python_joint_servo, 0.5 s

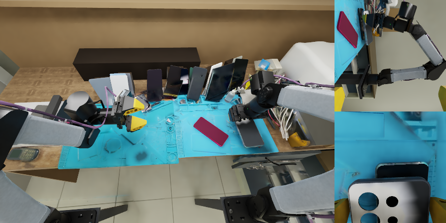R joints -7 98 58 -34 9 -10, 339 -379 46, 24 -18 -95, 0 -98 19, 77. L joints -16 110 37 72 74 -91, 299 57 155, -1 -100 0, 2 0 100, 92. Camera 55 2 565, 53 -7 -85, -7 -100 4
right.servo_j([-0.127, 1.704, 1.009, -0.602, 0.151, -0.171])
right.gripper.move(0.077)
left.servo_j([-0.283, 1.917, 0.646, 1.265, 1.290, -1.582])
left.gripper.move(0.092)

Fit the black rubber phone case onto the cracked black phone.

right.servo_j([-0.103, 1.780, 1.033, -0.554, 0.168, -0.146])
right.gripper.move(0.072)
left.gripper.move(0.093)
